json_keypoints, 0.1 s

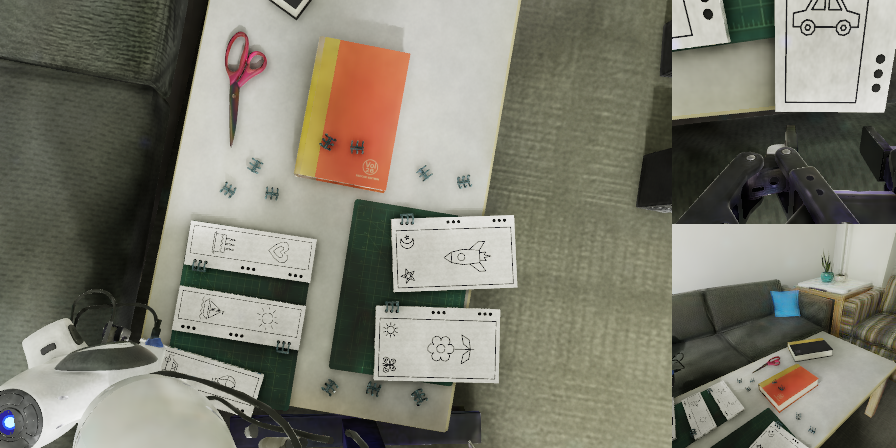R 324 426 19, -1 0 -100, -95 30 1, 50. Camera 506 109 965, 5 -5 -100, 0 -100 5
{"arm": {"points": [324.4, 425.6, 139.1, 357.1, 415.0, 18.9, 290.2, 436.1, 19.3]}}

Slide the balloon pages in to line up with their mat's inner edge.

{"arm": {"points": [324.4, 422.3, 134.7, 357.6, 411.7, 14.7, 290.8, 432.6, 14.8]}}
